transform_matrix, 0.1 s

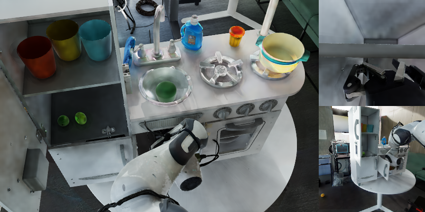R 748 -322 206, 91 -25 -34, 27 96 0, 88. Camera 151 -1 1200, 54 -25 -81, -44 -90 -1
matrix: -0.324 0.266 0.908 0.748 0.090 0.964 -0.251 -0.322 -0.942 0.000 -0.336 0.206; gripper: 0.088

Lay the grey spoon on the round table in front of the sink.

matrix: -0.324 0.264 0.909 0.748 0.092 0.964 -0.248 -0.322 -0.942 0.003 -0.336 0.194; gripper: 0.087
